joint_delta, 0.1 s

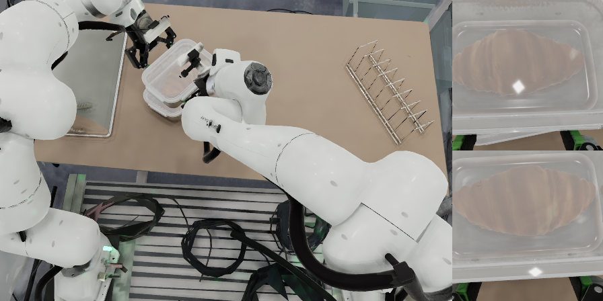R joints 114 24 -61 -124 63 163 -46, 429 108 104, 35 45 -82, 78 -63 -1, 81. L joints -10 17 1 -107 -32 101 133, 512 207 103, -37 -47 -80, -78 63 -1, 80. Camera -149 10 1114, 37 1 -93, 5 -100 1

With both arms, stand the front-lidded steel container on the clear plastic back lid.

R481521523520520504495500 L502497499485497502506501
